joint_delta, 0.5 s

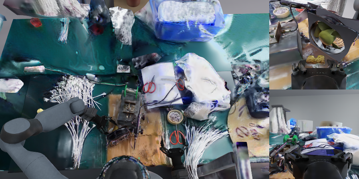R joints -124 69 31 134 11 17 11, 313 -228 157, 99 7 -10, 7 -100 -1, 103. L joints 152 44 -85 -84 -46 -15 53, 391 97 8, -26 -64 -72, -93 37 0, 71. Camera 9 -24 1273, 46 -1 -89, -3 -100 0

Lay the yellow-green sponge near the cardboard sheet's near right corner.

L502503500503498496497498
